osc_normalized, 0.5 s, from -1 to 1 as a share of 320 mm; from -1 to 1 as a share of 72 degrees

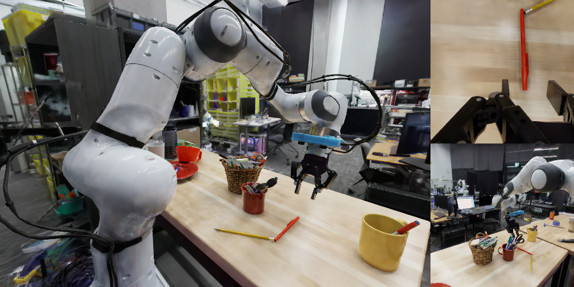R 510 -125 92, -51 -3 -86, -5 100 0, 45. Camera -101 -386 409, 65 72 -24, 75 -67 0

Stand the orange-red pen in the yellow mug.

[-0.055, 0.014, -0.156, -0.004, 0.001, 0.008, 0.13]
